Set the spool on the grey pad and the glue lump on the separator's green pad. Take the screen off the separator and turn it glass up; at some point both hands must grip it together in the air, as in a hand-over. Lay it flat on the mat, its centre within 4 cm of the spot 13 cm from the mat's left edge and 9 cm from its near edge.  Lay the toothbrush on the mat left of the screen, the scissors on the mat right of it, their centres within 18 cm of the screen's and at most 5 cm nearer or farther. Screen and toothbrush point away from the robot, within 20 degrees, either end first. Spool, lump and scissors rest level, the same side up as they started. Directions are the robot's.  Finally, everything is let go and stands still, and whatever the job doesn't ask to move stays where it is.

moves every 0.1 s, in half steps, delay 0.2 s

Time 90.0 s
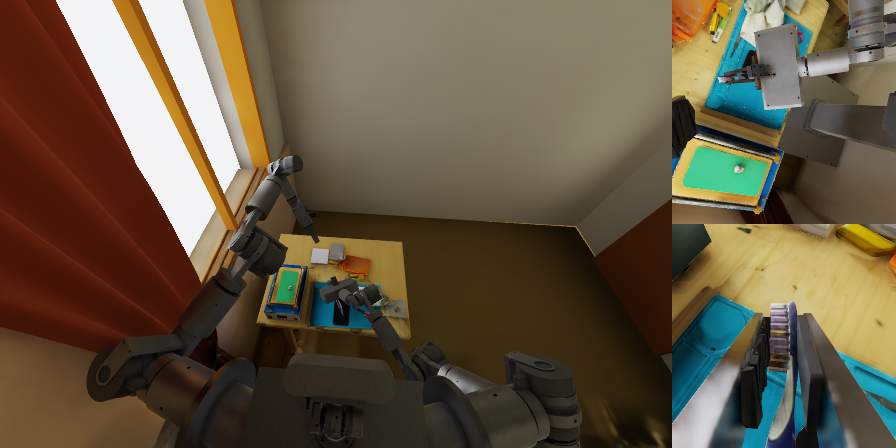C550 R494811414470569566592503538013e571768305 L479721418543584468529454416096e436657363

R483498487498536502490
R481500485498536502490
R485508491500518502490e482474521
R494518496e508498519
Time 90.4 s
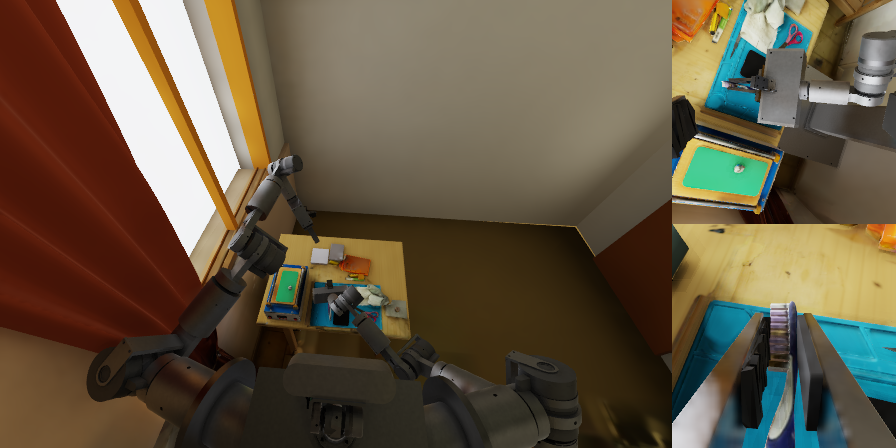C550 R491812412489570571599505510013e563761306 L479721418543584468529454416096e436657363

R504528504
R500528502
R500518500
R500508500
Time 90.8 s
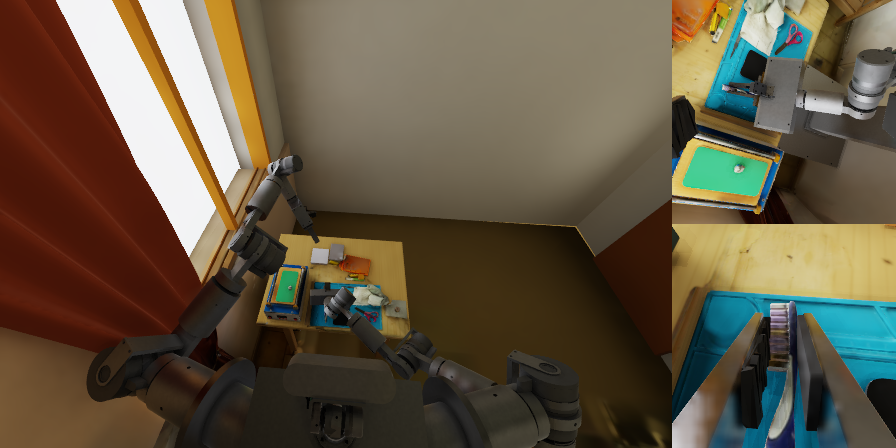C550 R490816411492570571600506506013e561759309 L479721418543584468529454416096e436657363

R500506500e509500513
R500508500e509502517
R502508502
R502504500
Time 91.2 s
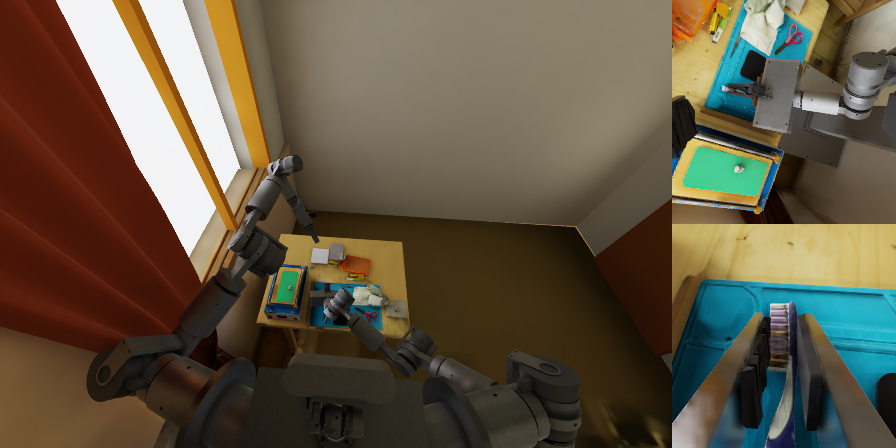C550 R489819411492570571600506506013e562759310 L479721418543584468529454416096e436657363

hold
R500500500500500500514
R500500500500500500514
R500500500500500500506
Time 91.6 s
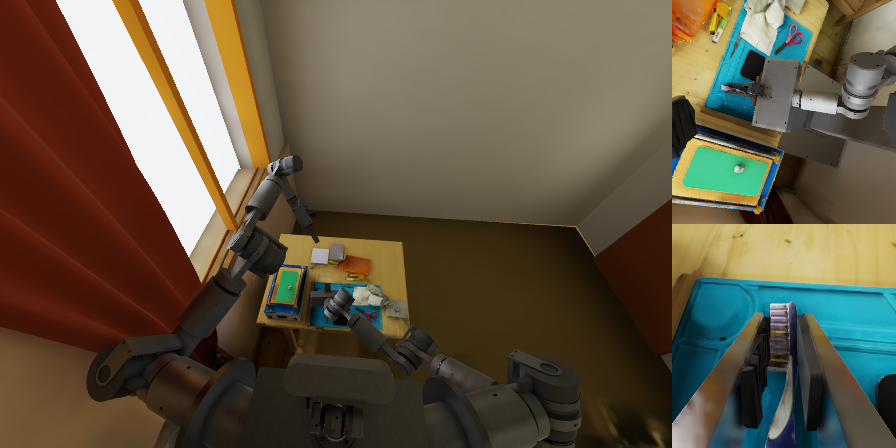C550 R490819411492570571600506506017e563759311 L479721418543584468529454416096e436657363

hold
hold
hold
R500490496
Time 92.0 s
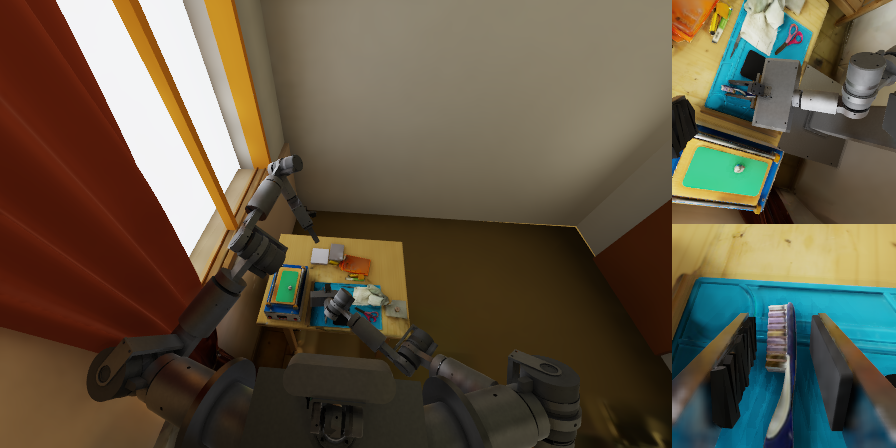C550 R490819411492570571600506506027e563759311 L479721418543584468529454416096e436657363

R501478490
R501476486
R501478486
R501484492e511506511
